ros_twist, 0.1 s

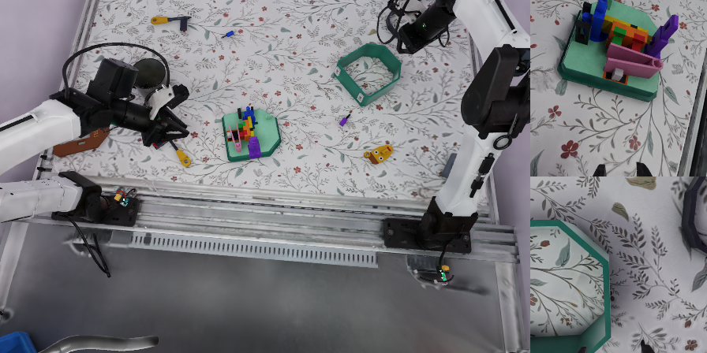R 469 -336 104, 22 11 -97, 62 -78 5, 32. L 188 198 100, 11 -73 -68, -87 -40 28, 18. Camera -154 -21 854, 31 2 -95, 8 -100 1

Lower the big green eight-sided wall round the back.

right_twist: {linear: {x: 0.002, y: 0.002, z: 0.004}, angular: {x: 0.00, y: -0.04, z: 0.01}}
right_gripper: {position: 0.033}
left_twist: {linear: {x: 0.000, y: 0.000, z: 0.000}, angular: {x: 0.00, y: 0.00, z: 0.00}}
left_gripper: {position: 0.018}
